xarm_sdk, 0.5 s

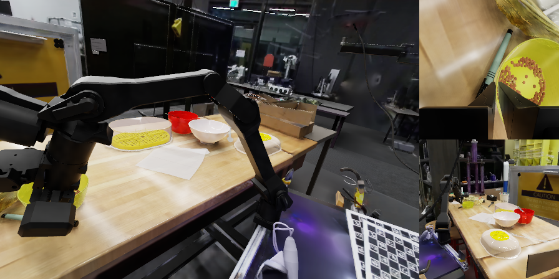R 344 384 42, 43 13 -89, 76 -58 28, 2. Camera -37 519 337, 42 -83 -37, -86 -49 13
arm.set_servo_cartesian([344.4, 383.8, 41.7, 162.4, -20.6, 59.3])
arm.set_gripper_position(16)

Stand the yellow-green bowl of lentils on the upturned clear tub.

arm.set_servo_cartesian([333.5, 376.3, 53.7, 162.5, -20.6, 59.2])
arm.set_gripper_position(0)
